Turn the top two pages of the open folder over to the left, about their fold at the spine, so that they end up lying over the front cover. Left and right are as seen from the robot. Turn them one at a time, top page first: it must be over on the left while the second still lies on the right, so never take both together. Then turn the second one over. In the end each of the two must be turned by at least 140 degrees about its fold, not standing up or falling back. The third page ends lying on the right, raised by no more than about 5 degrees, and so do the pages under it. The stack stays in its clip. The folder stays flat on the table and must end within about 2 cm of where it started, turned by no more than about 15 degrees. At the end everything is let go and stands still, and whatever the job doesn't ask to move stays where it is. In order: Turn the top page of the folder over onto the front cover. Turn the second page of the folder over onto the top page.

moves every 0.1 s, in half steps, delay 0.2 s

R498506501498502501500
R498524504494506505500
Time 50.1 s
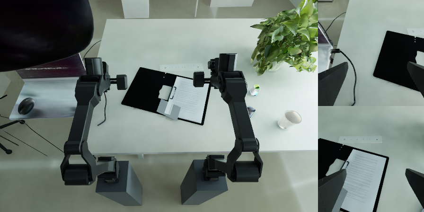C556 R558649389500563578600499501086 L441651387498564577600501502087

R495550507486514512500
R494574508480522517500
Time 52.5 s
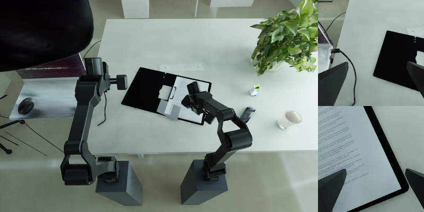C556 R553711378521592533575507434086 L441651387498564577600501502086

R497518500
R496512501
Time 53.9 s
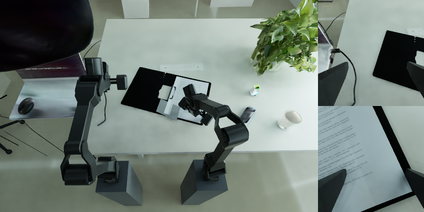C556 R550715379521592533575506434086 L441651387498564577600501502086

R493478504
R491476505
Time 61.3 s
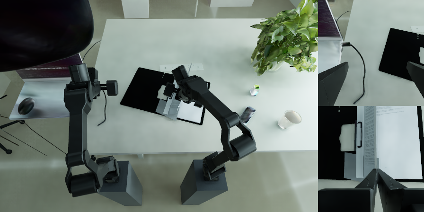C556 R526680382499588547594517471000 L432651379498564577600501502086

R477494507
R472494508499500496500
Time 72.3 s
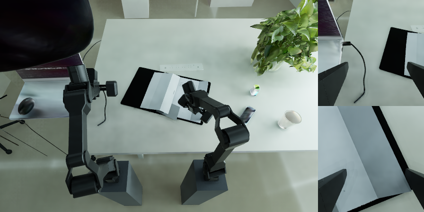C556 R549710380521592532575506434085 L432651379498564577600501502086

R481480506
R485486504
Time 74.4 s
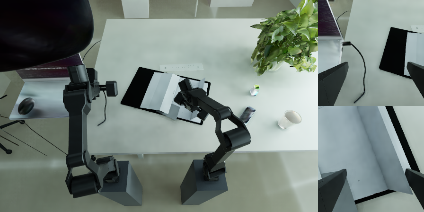C556 R543705381516591537579510440085 L432651379498564577600501502086

R497500487512472511488
R504502486512472511488
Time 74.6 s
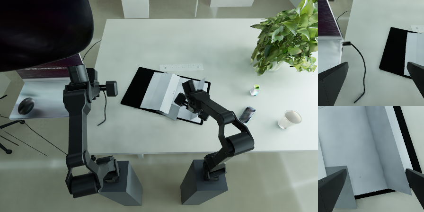C556 R542705380507590542584517449085 L432651379498564577600501502086

R508504485510472512482
R510504487510474512488
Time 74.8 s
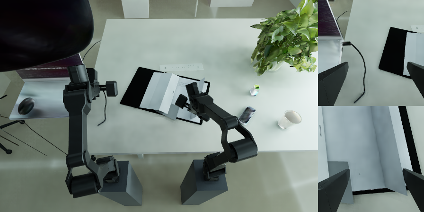C556 R542704379501589545587521456076 L432651379498564577600501502086

R514506488506484508474
R515508493503494503490
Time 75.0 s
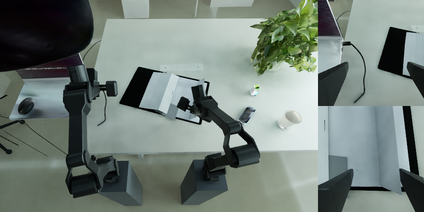C556 R543705378491587549590528467058 L432651379498564577600501502086

R512504495500500500490
R512502498502500499490
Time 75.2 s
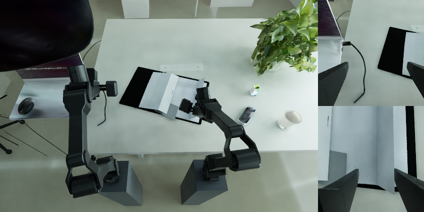C556 R544706377486586550591531473040 L432651379498564577600501502086

R513504497502500499478
R513504497500500500493
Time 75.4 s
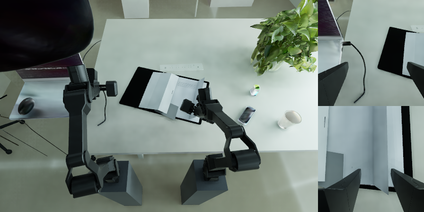C556 R545706376486586550591531472035 L432651379498564577600501502086

R510500497500500500493
R510498497500500500482
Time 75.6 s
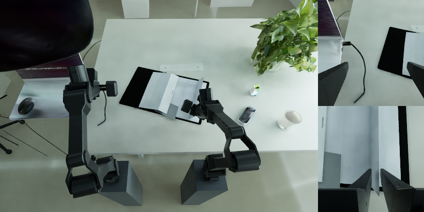C556 R546707376487585550591531472012 L432651379498564577600501502086

R509498495
R502498499500498500496
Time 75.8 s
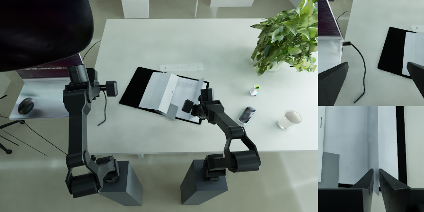C556 R547706376486585550591531472004 L432651379498564577600501502086

R496502501
R497500503
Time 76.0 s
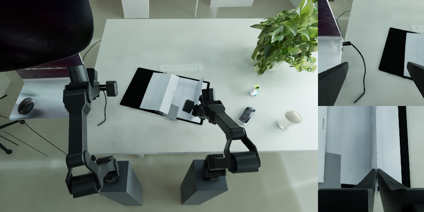C556 R548706375486585550591531472002 L432651379498564577600501502086

R500498500
R500486500
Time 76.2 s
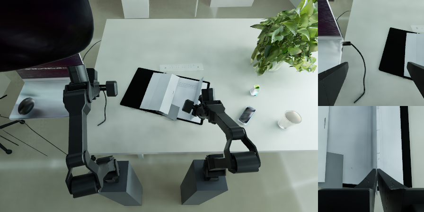C556 R547706376485585550591531473000 L432651379498564577600501502086

R500476500
R500476500
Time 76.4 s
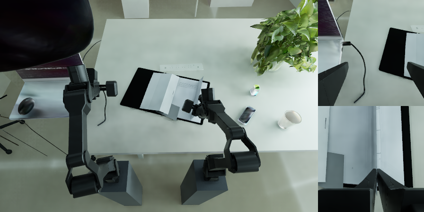C556 R547706376485585550591531473000 L432651379498564577600501502086

R500488500
R500494500
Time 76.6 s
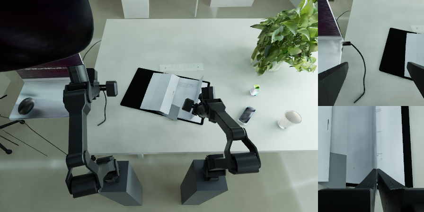C556 R547703376486586550591531473000 L432651379498564577600501502086

hold
hold
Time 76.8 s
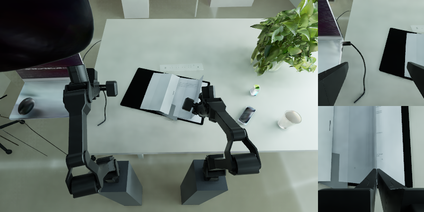C556 R547702376486586550591531473000 L432651379498564577600501502086

hold
hold
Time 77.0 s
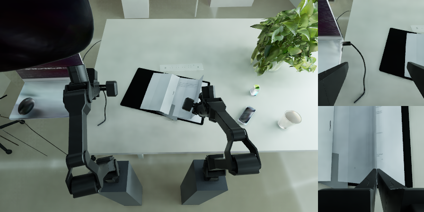C556 R547702376486586550591531473000 L432651379498564577600501502086

R496490501
R491478502500502497500
R488472502
R490472503499500496500
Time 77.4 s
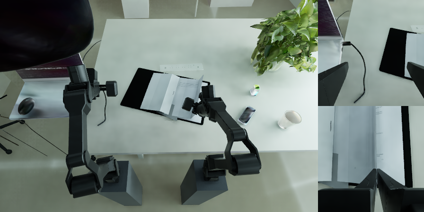C556 R547702376486586550591531473000 L432651379498564577600501502086

R487474503
R483476504499500496500
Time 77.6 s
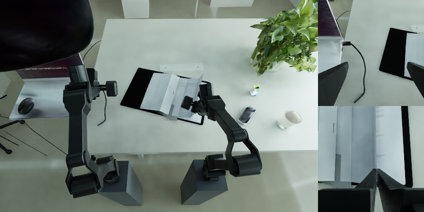C556 R546698376488586550592529472000 L432651379498564577600501502086

R483478504
R483476504
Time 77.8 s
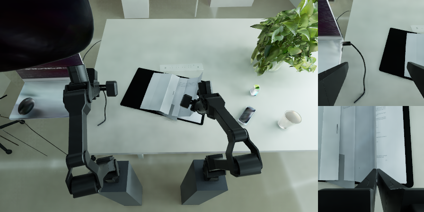C556 R544696376489586549592528473000 L432651379498564577600501502086

R484476506497500497500
R484478506
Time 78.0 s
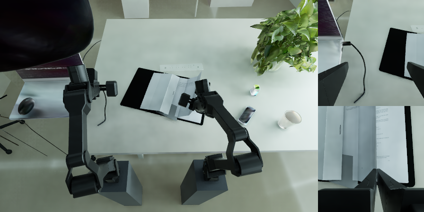C556 R543693377490586549592526472000 L432651379498564577600501502086

R483482504499500496500
R480482507
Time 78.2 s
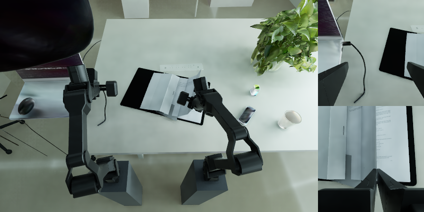C556 R541691377491587549593525472000 L432651379498564577600501502086

R477482507499500496500
R477480507
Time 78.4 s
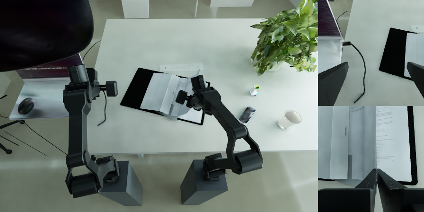C556 R539689378492587548593524472000 L432651379498564577600501502086

R477480507499500496500
R477480507
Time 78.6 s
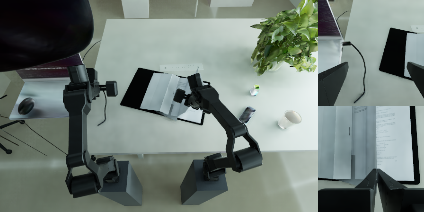C556 R537687378493587548593523472000 L432651379498564577600501502086

R487490503
R485492504499500498500
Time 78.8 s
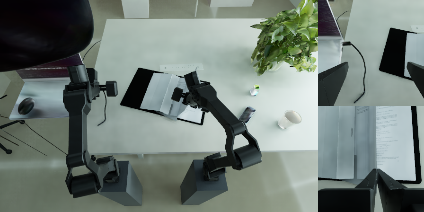C556 R535686379494588548593522472000 L432651379498564577600501502086

R478490505499498496500
R472486508499500496500
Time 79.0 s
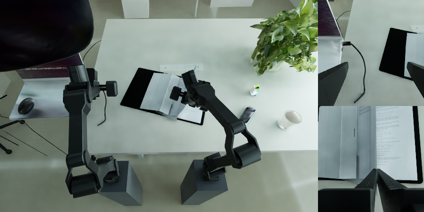C556 R533684379495588548594521472000 L432651379498564577600501502086

R475486508499500496500
R472486508
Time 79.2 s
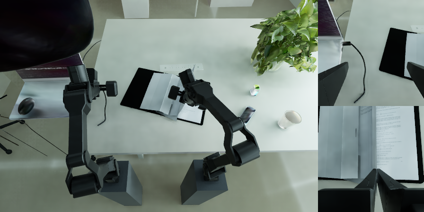C556 R532683380496588547594520472000 L432651379498564577600501502086

R472486508499500496500
R483492504
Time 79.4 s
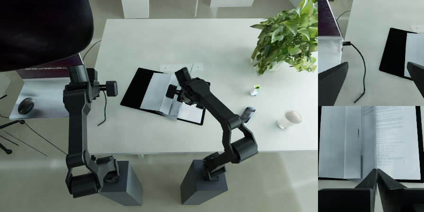C556 R529682381498588547594518472000 L432651379498564577600501502086

R483496504
R477496507497500497500
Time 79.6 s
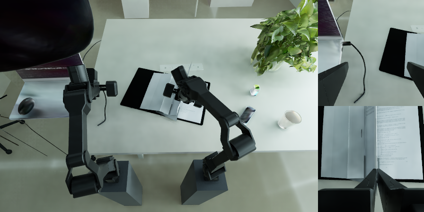C556 R527681382498588547594517472000 L432651379498564577600501502086

R470494507
R471492509499500496500
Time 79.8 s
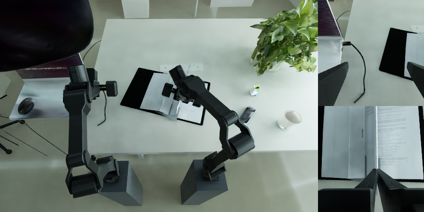C556 R525680382500589546595515471000 L432651379498564577600501502086

R471494509
R471494506499500496500
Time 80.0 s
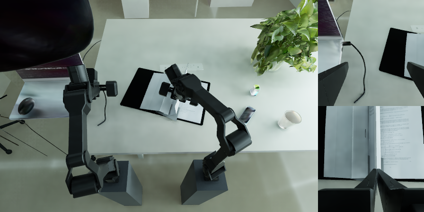C556 R522680383501589546595514471000 L432651379498564577600501502086

R483496504
R481498506
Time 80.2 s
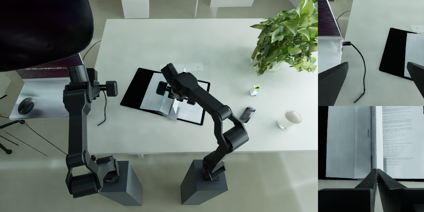C556 R519679384502589545595512471000 L432651379498564577600501502086

R475502508497500497500
R471502509
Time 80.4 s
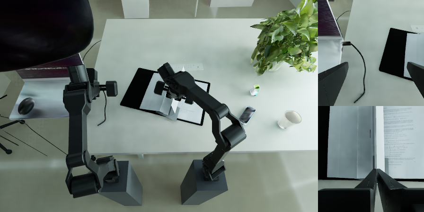C556 R517679384503589545595511471000 L432651379498564577600501502086

R470502507499500496500
R470500507499500496500
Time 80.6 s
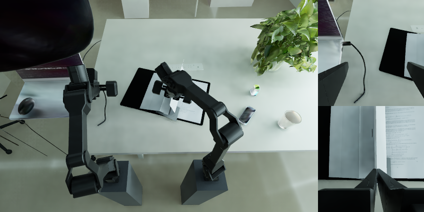C556 R515679385504589545595510471000 L432651379498564577600501502086

R470502507
R481500506
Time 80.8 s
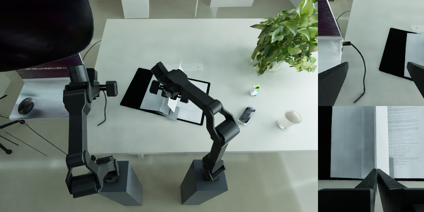C556 R512679386506590544595508471000 L432651379498564577600501502086

R481506506499498496500
R477508507
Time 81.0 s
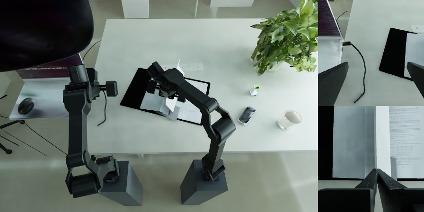C556 R509679386507590544595507471000 L432651379498564577600501502086

R472510508499500496500
R472510508
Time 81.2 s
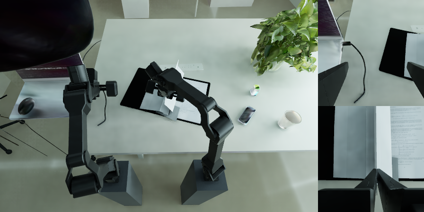C556 R507680387508590544596506471000 L432651379498564577600501502086

R472508510499500496500
R472508510
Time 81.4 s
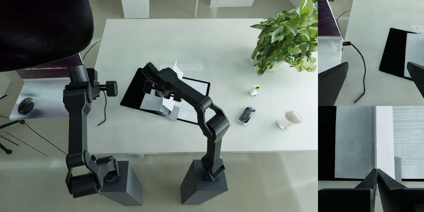C556 R505681388509590543596504471000 L432651379498564577600501502086

R481506506
R483508504499500498500
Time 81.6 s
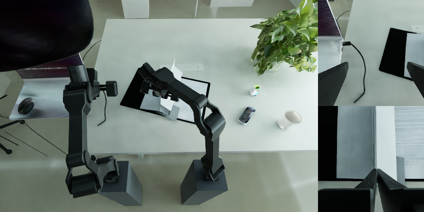C556 R503682388510590543596503471000 L432651379498564577600501502086

R478514505499500496500
R474518506
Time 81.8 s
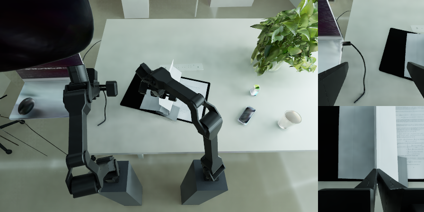C556 R500683389511590543596502471000 L432651379498564577600501502086

R475518508499500496500
R475516508
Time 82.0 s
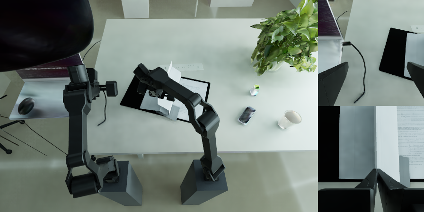C556 R498684390512590542596500471000 L432651379498564577600501502086

R480512507497500497500
R481514506
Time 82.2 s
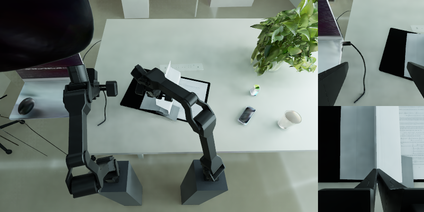C556 R496686390514590542596499471000 L432651379498564577600501502086

R481518506499500496500
R481522506
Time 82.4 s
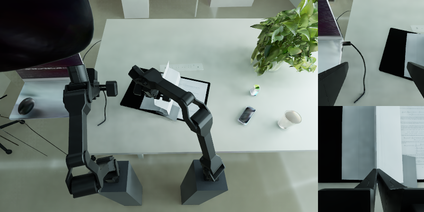C556 R494687391514590542596498471000 L432651379498564577600501502086

R480522507499500496500
R487518503
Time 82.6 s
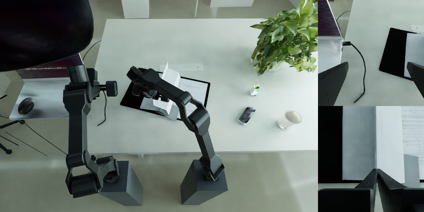C556 R492689392516590541596496471000 L432651379498564577600501502086

R487518503
R488522502497500497500
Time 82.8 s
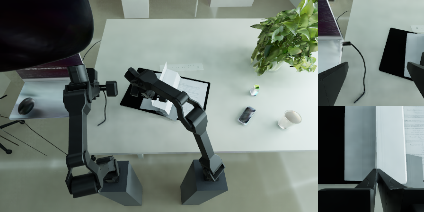C556 R490691392517589541596496471000 L432651379498564577600501502086

R490522503
R493514504499500498524
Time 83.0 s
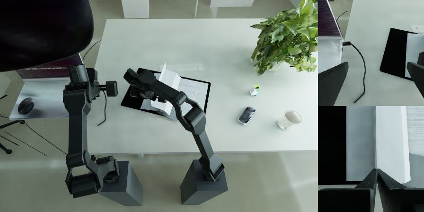C556 R489692392517590541596495471000 L432651379498564577600501502086

R494506502500500500524
R497496503500500500540
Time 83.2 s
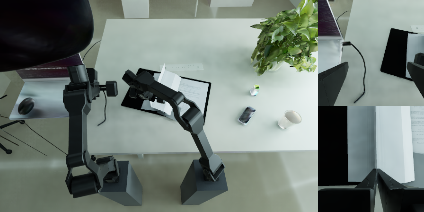C556 R488694393518590540596494471000 L432651379498564577600501502086

R496490501500500500522
R497482500500500500535
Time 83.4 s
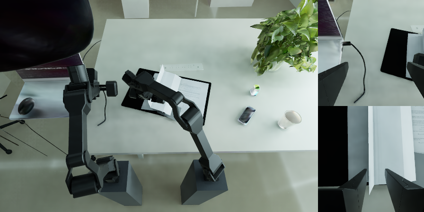C556 R488695393519590540595493471030 L432651379498564577600501502086

R500478500500500500520
R502474499500498500527
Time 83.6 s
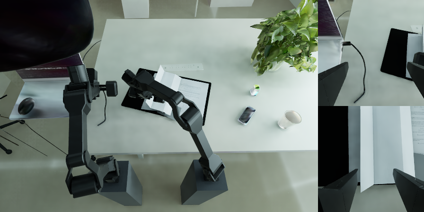C556 R488694393519590540595493471054 L432651379498564577600501502086

R504474499500498500513
R507474496500500500508
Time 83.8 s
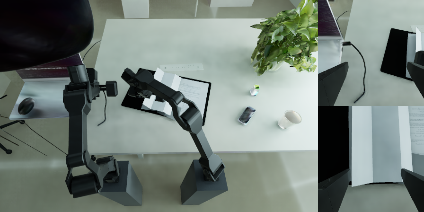C556 R488691393519590540595493471075 L432651379498564577600501502086

R510472497
R506484498
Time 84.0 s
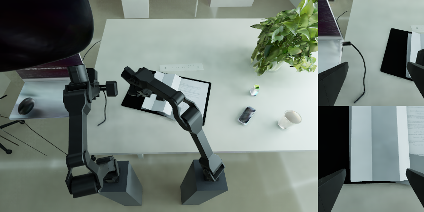C556 R488689393519590540595493471087 L432651379498564577600501502086

R502494499
hold
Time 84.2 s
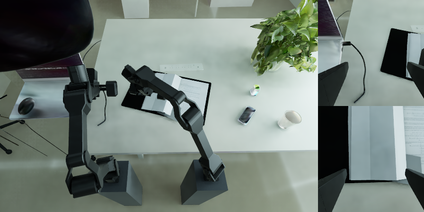C556 R489686392519590540595493471086 L432651379498564577600501502086

hold
hold
